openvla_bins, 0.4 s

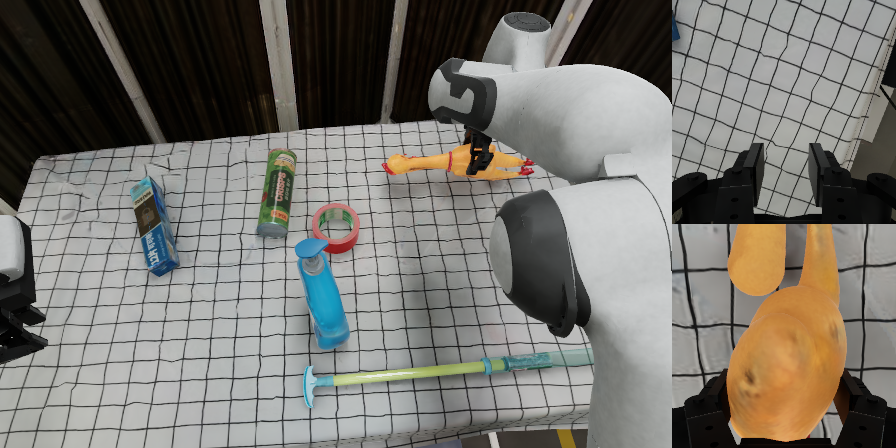R 290 -144 951, 0 50 86, 1 86 -50, 57. L -381 131 546, 0 50 87, 39 80 -46, 28. Camera 851, 0 -50 -87

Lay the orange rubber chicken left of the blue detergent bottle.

92 128 117 128 140 150 54 128 128 128 128 128 128 84
